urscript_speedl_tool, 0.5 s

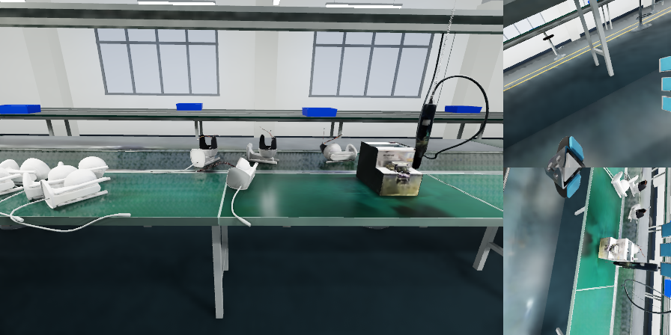R 538 26 391, -13 95 28, -38 22 -90, 142, tips -102 -33 150, -165 -201 126, -134 -218 125, -106 -237 122. L -446 790 345, -32 38 87, 95 7 31, 144, tips -105 35 147, -157 204 127, -127 221 126, -95 235 127. Base. Head 0 19. Camera 340, 0 31 95, 100 -1 0

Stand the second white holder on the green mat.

speedl(in_tool([0.000, 0.000, 0.000, 0.00, 0.00, 0.00]), a=5) # right
rq_move(1) # right
set_thumb([0.000, 0.000, 0.000]) # right
set_index([0.000, 0.000, 0.000]) # right
set_middle([0.000, 0.000, 0.000]) # right
set_ring([0.000, 0.000, 0.000]) # right
speedl(in_tool([0.000, 0.000, 0.000, 0.00, 0.00, 0.00]), a=5) # left
rq_move(2) # left
set_thumb([0.000, 0.000, 0.000]) # left
set_index([0.000, 0.000, 0.000]) # left
set_middle([0.000, 0.000, 0.000]) # left
set_ring([0.000, 0.000, 0.000]) # left
set_base([0.045, 0.020, 0.079])
set_head([0.00, 0.00])
